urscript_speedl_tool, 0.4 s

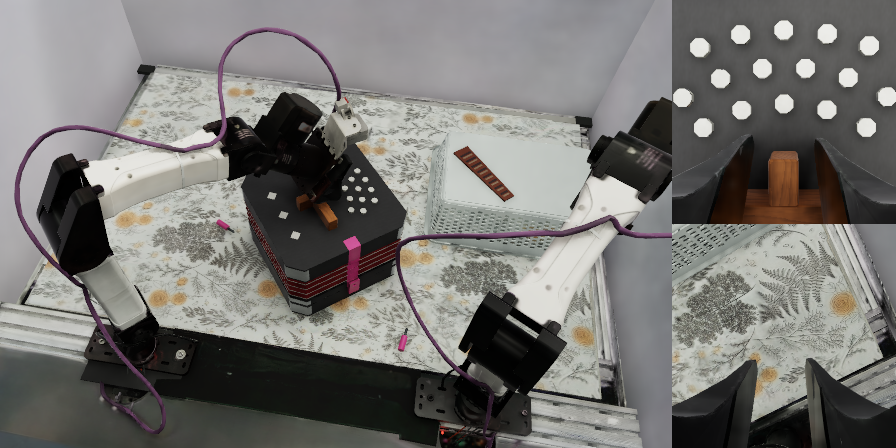R 409 688 493, 36 82 45, 77 0 -63, 28. L 1 783 632, 66 67 35, 47 0 -88, 35. Camera 988, 1 82 57, 100 -1 0

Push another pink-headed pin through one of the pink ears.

speedl(in_tool([0.000, 0.000, 0.000, 0.00, 0.00, 0.00]), a=5) # right
rq_move(175) # right
speedl(in_tool([-0.025, -0.001, -0.151, 0.06, -0.25, -0.31]), a=5) # left
rq_move(156) # left
